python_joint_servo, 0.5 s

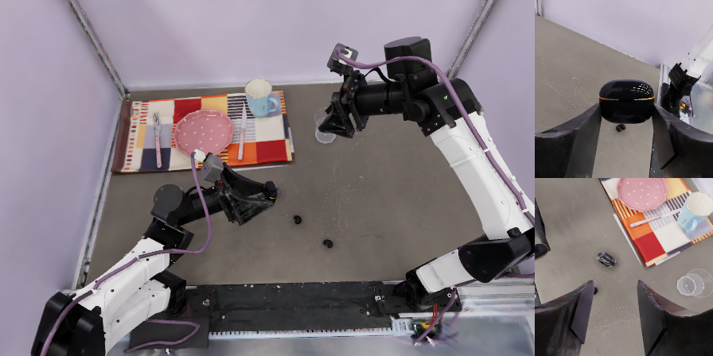R joints 25 83 103 -55 -35 -23, 298 -75 366, 35 81 -47, 91 -40 -2, 47. L joints -28 48 18 42 46 -28, 181 62 252, 28 -95 13, -92 -22 34, 54. Camera -179 29 951, 50 3 -87, -1 -100 -5
right.servo_j([0.431, 1.447, 1.792, -0.955, -0.616, -0.396])
right.gripper.move(0.047)
left.servo_j([-0.490, 0.846, 0.315, 0.729, 0.799, -0.485])
left.gripper.move(0.054)

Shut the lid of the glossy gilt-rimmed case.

right.servo_j([0.383, 1.528, 1.893, -1.044, -0.537, -0.399])
right.gripper.move(0.048)
left.servo_j([-0.502, 0.738, 0.362, 0.170, 0.581, -0.477])
left.gripper.move(0.013)
